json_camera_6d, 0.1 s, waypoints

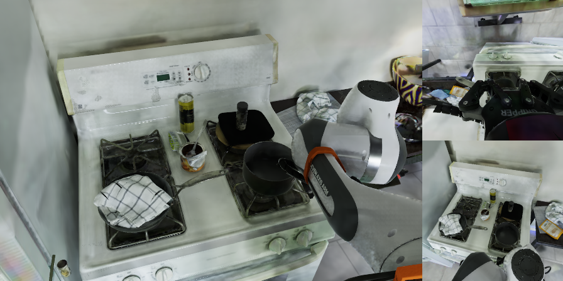R 272 125 873, -4 62 79, -97 18 -19, 54. Camera 1039, 1 -74 -68
{"arm": {"position": [0.272, 0.125, 0.873], "rotation": [0.259, 0.766, -0.588, -0.965, 0.178, -0.192], "gripper": 0.054}}

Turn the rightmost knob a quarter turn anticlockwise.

{"arm": {"position": [0.309, 0.133, 0.884], "rotation": [0.262, 0.767, -0.586, -0.964, 0.173, -0.204], "gripper": 0.054}}
